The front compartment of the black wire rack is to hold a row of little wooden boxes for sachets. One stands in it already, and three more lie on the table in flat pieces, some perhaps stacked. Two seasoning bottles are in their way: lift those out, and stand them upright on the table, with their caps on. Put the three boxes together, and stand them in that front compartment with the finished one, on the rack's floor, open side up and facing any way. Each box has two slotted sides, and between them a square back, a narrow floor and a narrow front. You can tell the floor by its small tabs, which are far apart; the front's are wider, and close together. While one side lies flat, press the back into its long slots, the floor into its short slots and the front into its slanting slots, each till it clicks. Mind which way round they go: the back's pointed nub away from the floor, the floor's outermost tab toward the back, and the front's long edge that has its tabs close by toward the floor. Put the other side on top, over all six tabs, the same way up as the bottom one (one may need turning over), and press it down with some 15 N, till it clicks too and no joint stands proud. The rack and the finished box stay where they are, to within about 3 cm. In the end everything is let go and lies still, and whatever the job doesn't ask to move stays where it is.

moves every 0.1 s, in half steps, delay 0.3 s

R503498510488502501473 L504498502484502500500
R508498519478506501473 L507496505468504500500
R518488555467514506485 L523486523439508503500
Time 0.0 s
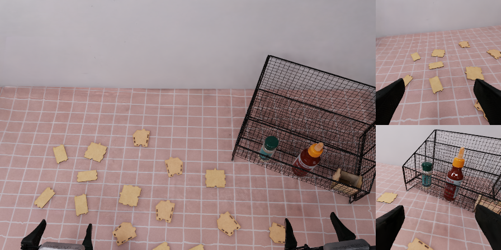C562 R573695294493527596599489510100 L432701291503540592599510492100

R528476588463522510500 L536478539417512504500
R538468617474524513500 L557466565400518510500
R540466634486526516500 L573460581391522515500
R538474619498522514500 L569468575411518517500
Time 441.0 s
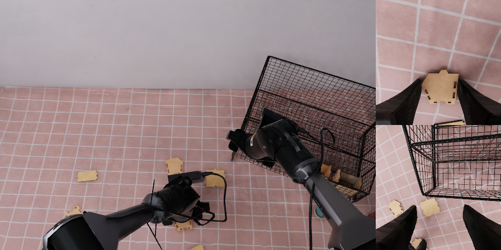C562 R541698337490596526591519462064 L498732301498600498599502515051

L512474516507502495490
L512474516507500495490
L512474516507500495490
L510478513
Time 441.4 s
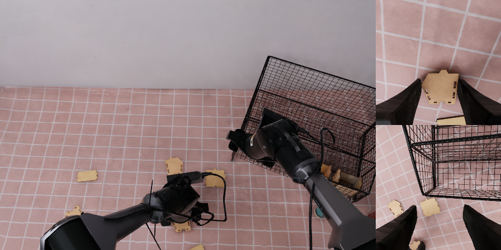C562 R541698337490596526591519462064 L497731300497600498599503515051

L505488509
L501494506
hold
hold
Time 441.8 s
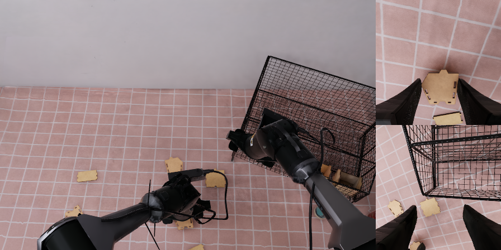C562 R541698337490596526591519462064 L499728302500600500599500515051

hold
hold
hold
L481484492500504500490
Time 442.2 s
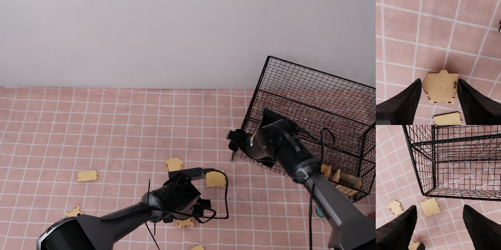C562 R541698337490596526591519462064 L499728302500600500599500514051

L461468485500508500490
L427450471500516500490
L402442460500520502490
L383440452500522502490
L374442446500522500490
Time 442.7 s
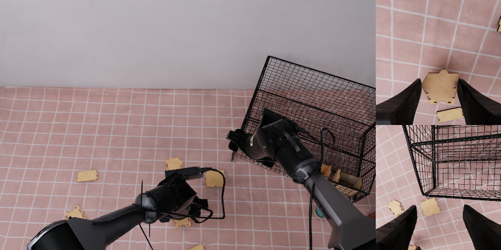C562 R541698337490596526591519462064 L494722301501600502599499511051

L372454446502520500490
L372464444502518500490
L368480442502510500490
L364488439
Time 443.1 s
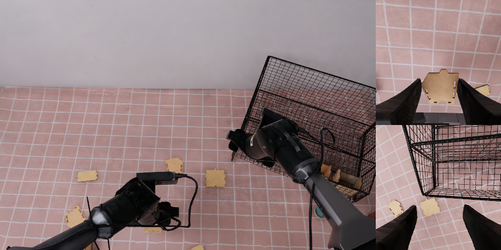C562 R541698337490596526591519462064 L477712295502600503600498501051

L363504437498492502490
L363516435494482503490
L386530446490476503490
L410540459484474502490
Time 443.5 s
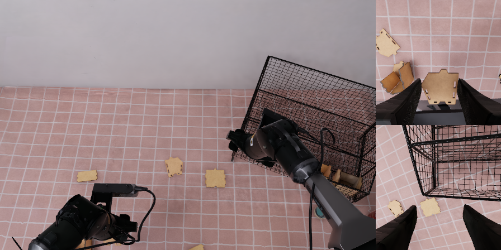C562 R541698337490596526591519462064 L451707286501600507600499498051

L450538480488482499490
L478534497492490497490
L497524506
L505516505
